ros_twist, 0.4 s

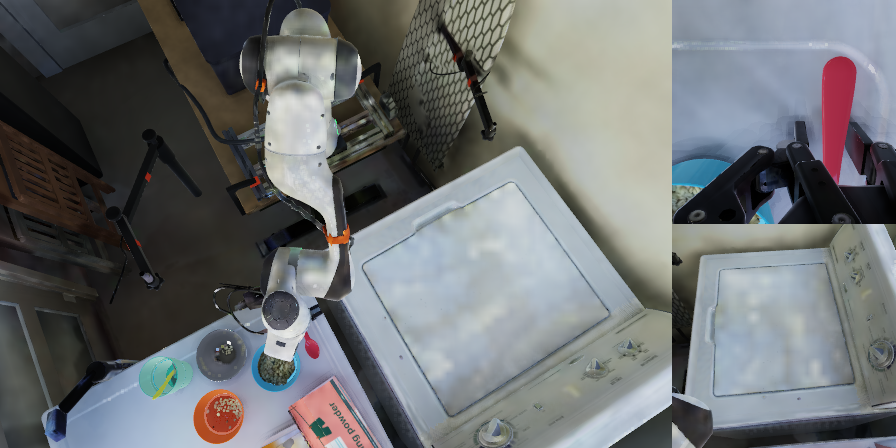R 512 -310 12, 0 1 -100, 2 100 1, 35. Camera 636 -267 1158, -26 14 -95, 48 88 0

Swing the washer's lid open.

twist: {linear: {x: 0.000, y: 0.004, z: 0.062}, angular: {x: -0.01, y: 0.00, z: 0.01}}
gripper: {position: 0.038}
